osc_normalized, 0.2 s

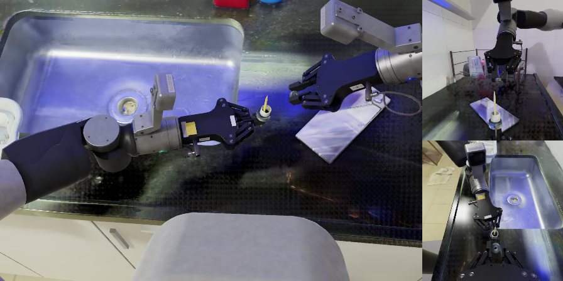R 422 -70 164, 6 79 -61, 99 -10 -3, 15. L 424 -11 80, 20 -98 -8, -98 -20 0, 2. Camera -3 7 858, 44 7 -89, 2 -100 -7

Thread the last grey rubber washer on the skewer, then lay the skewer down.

[0.008, 0.082, 0.030, 0.042, -0.011, 0.015, 1.00, 0.000, 0.000, 0.000, 0.000, 0.000, 0.000, 1.00]
